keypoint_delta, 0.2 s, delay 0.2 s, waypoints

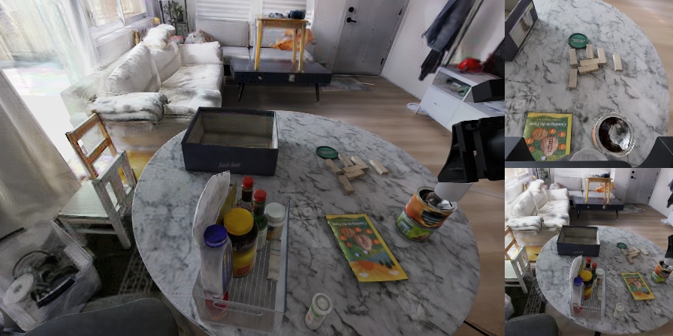R 407 272 335, -4 69 72, 99 -8 14, 43. Camera 516, 4 63 78, 100 -6 0

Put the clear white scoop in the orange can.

R528530533573513499558506462
